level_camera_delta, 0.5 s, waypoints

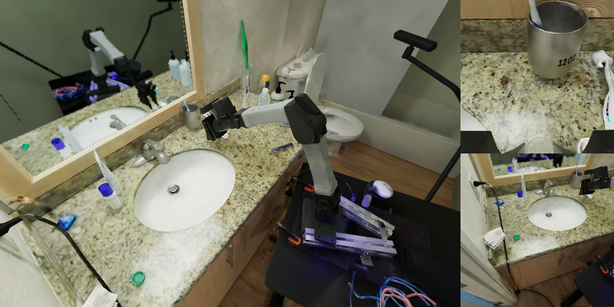R -87 641 754, -62 60 51, 63 0 77, 32. Camera 671, 0 70 71, 100 0 0

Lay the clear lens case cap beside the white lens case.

R504516497499500498468
